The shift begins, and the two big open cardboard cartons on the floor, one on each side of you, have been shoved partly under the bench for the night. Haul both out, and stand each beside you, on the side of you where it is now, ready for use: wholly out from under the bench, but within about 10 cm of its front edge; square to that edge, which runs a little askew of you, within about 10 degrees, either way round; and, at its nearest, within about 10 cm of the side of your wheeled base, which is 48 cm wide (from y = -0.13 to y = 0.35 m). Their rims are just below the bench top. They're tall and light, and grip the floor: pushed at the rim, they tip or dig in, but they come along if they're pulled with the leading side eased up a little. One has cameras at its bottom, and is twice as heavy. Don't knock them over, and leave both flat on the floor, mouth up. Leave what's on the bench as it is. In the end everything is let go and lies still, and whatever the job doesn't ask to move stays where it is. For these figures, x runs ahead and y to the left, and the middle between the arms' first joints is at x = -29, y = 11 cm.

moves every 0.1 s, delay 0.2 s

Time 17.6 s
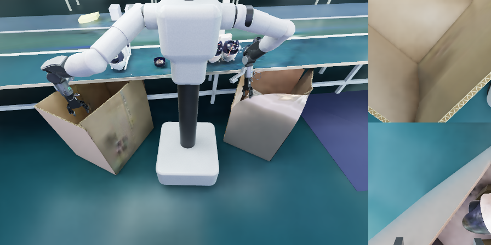C549 R619721503511592462474540588070e626595483 L348688434507600496596494528066e412589409

R501507495 L500515500499500497500e489501509
R500507495 L500515501e488500509
R501507495 L499514498498501498500
R501507494 L500515499498501498500
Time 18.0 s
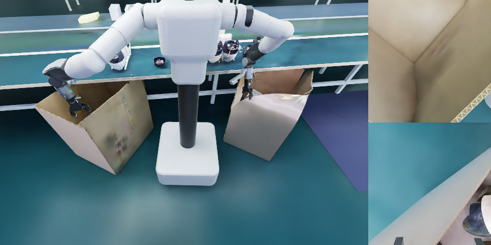C549 R619724502511592462474540588070e625597484 L348694434510599495596492528066e409591412

R501505495 L500511502
R501506495499501500493 L501511501500500499494
R501508495499501500493 L501513500500500499494
R501510494499500500495 L502514500
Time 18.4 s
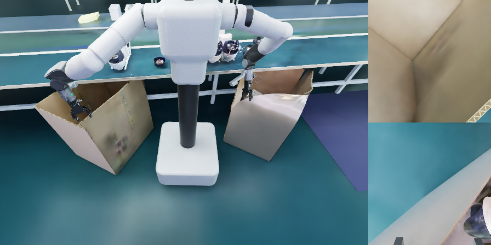C549 R620726501511592462475540588069e624598484 L348700434512599493596490527064e407593415

R501509493 L502514500
R501508493 L502513500e497502504
R501506494 L501510500e496500503
R501507495 L501508498500501500495
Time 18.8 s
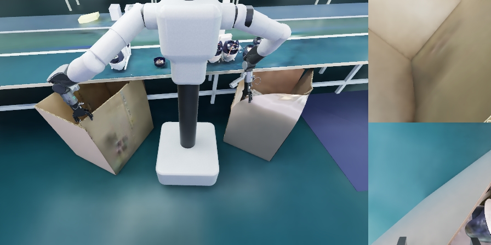C549 R620730499511592461475540588064e623600485 L349706434512599494596490527060e406596417

R501507495 L501509499500500500495
R501507494 L502509500
R500507495 L501508500
R500506495 L501507500
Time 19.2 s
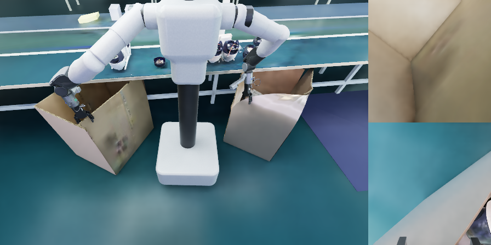C549 R620732498511592461475540588064e622602485 L349709433512599493596490527056e405597418

R500504496 L500504501
R501502496500500500460 L500501501500500500460
R500501497500500500460 L500500501500500500460
R500500497499500500466 L500500500500500500473
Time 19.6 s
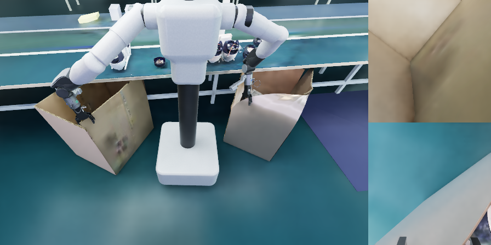C549 R620734497511592461475540588058e621603485 L349711433512599493596490527049e405598419

R501499497499500500485 L500500501500500500487
R501499495499499500490 L500500501500500500487
R501499496499499500490 L500500501500500500487
R500499496499500501490
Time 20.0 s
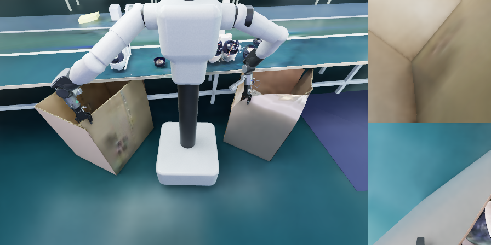C549 R620734498511592462475539589028e621603485 L349711433512599493596490526029e405598419

R500497497 L500497501
R499494498 L500495501
R497491500 L500492500
R496489501 L499490498
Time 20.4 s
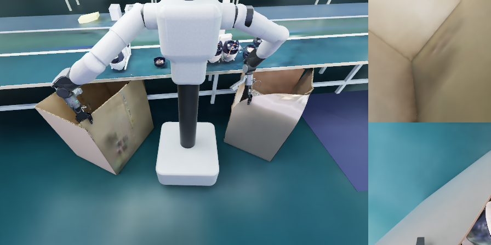C549 R621733497511592461475540588027e622602484 L350711433512599493596490526029e405598419

R496488501 L499490495
R495488500 L500490493
R496493501 L500493494
R497497503 L498496496
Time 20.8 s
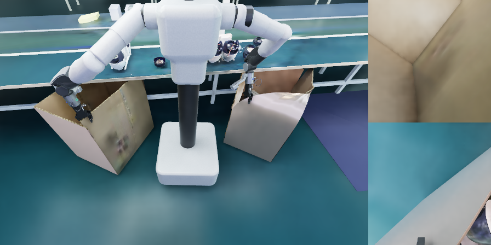C549 R621729496511591461475541588026e624599483 L350708434513599494596489526028e406596417

R497499503 L498498496
R497499503 L498498496
R497499503 L498498497
R497499503 L498498497
R497500503 L498499497
R498500502 L498499498
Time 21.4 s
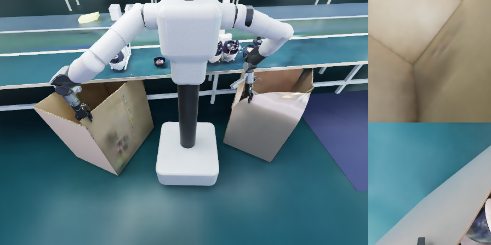C549 R620728495511591461475541588026e625598483 L350707433513599493596489526028e406595417

R498500502 L499499498
R498500502 L499499498
R499500502
hold
hold
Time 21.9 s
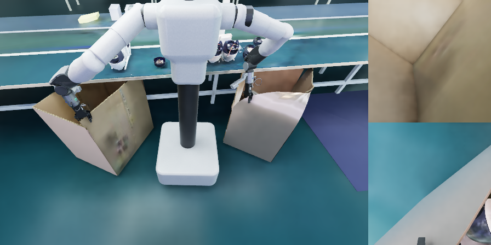C549 R620728496511591461475540588026e625598483 L350707433512599493596490526028e406595416

hold
R494500497 L501500496
R490500493500499500490 L503500492500499500490
R489500491 L503500491
R491500487 L503500491
R491500484 L504500491501499500490
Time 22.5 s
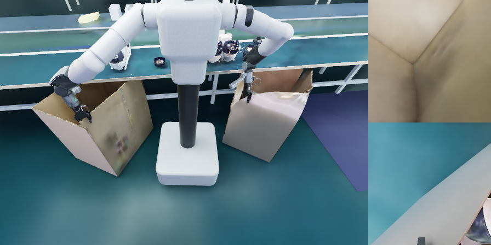C549 R618728496511592462475539588026e625598482 L351707431512599493596490527028e407595416

R492500483 L504500492
R493500483498498500490 L504500492500498500490
R493500481 L504500492
R494501481 L504500492
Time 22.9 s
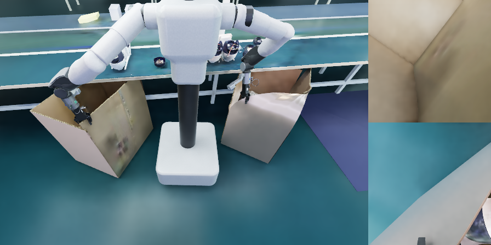C549 R614728493511592463474539588026e625598481 L352707427513599494595490529028e409594414

R494501480 L503500492
R493500480498498499490 L504500492500499500490
R494500480 L504500492
R495500479 L505500491500498500490
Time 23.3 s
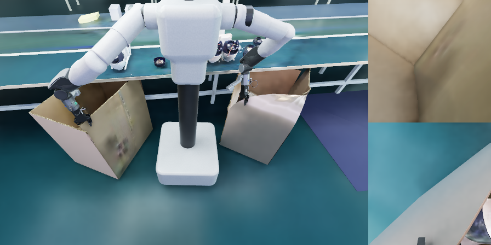C549 R611728489512592463473539588026e626597480 L353707423512599494595490530028e410594412

R495500478498499500490 L505500491
R495499479 L504500492
R496499479498498500490 L504499492501499500490
R496500478 L505499492
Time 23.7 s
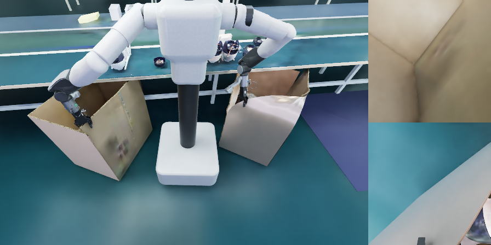C549 R608727484512592463472539588026e626597479 L355707420513599493594490532028e412593411

R496500478 L505500492500498500490
R496500478498498500490 L504500493
R496499477 L505500492
R496499478 L504500491500499500490
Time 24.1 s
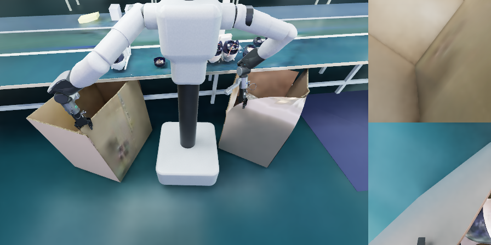C549 R606727480513592463470539587026e627596477 L357706417513599494594490534029e414593409

R496499477498499500490 L505500491500498500490
R496500476498498500490 L505499491
R497500477 L505499491
R497499476498498500490 L505500492500499500490
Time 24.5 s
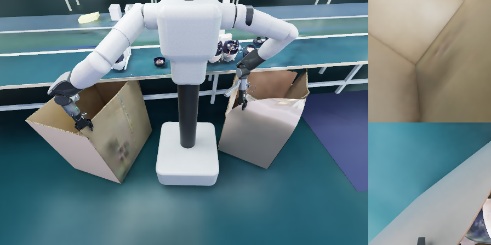C549 R605727475513592464469538587026e627596476 L359706413513599494593490536029e416592408

R497499475498498500490 L506500492501498500490
R497499476497498500490 L505500493
R497499476497498499490 L505499492500498500490
R497499474 L505499492
